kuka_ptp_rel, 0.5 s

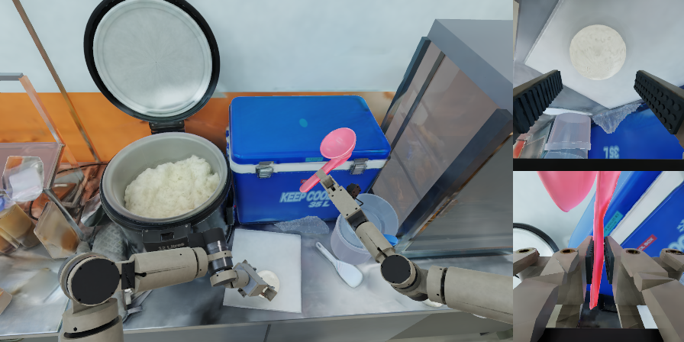R joints 46 105 128 86 46 -42 9, 544 -62 401, 95 18 -25, -10 -57 -81, 10. L joints -36 84 37 -96 66 -35 -27, 396 94 79, 30 -36 -88, 77 64 0, 73. Camera 52 180 988, 66 -8 -75, -8 -100 4

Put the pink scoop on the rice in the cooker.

R: PTP_REL {A1 -2.42, A2 -0.53, A3 3.91, A4 -8.78, A5 10.58, A6 -6.45, A7 9.08}
R: GRIP(0.0)
L: GRIP(71.3)
